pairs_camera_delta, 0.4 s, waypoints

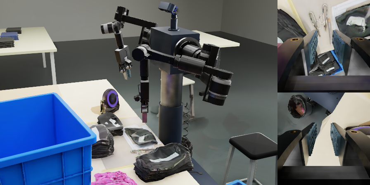R -74 -109 2150, 18 85 49, -62 48 -62, 23. L 29 130 1611, 1 94 34, -1 -34 94, 25. Camera 872, 0 -94 -34

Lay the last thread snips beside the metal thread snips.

R: position x=+0 y=+0 z=+0 rotation rx=+0.0 ry=-0.1 rz=+0.1 grip=+3 | L: position x=+9 y=-14 z=-5 rotation rx=+0.0 ry=-0.1 rz=+0.1 grip=+1
